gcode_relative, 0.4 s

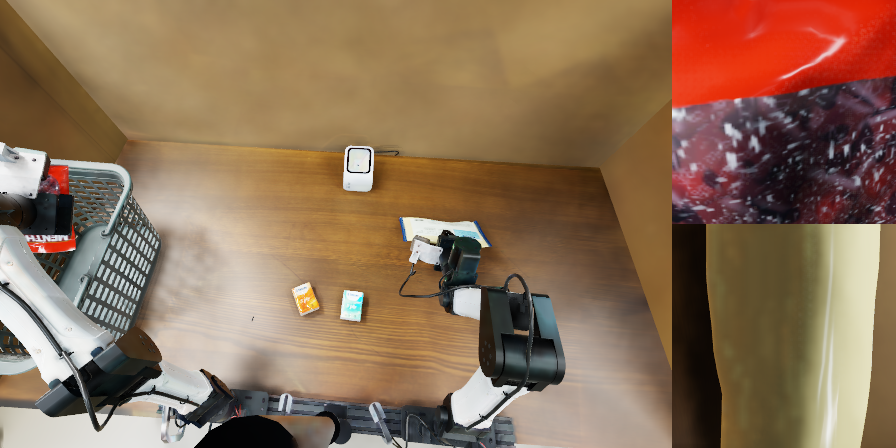R 452 -267 60, 87 -3 -49, 49 -1 87, 23. L 273 543 385, 46 46 -76, 21 -89 -41, 95. Camera 16 -3 900, 47 4 -88, 8 -100 0

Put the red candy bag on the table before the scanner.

T1 G91 G1 X0.0 Y0.0 Z0.0 A0.0 B0.0 C0.0 S0.0
T2 G91 G1 X67.7 Y-93.7 Z-27.5 A-12.3 B-4.4 C-0.6 S55.2
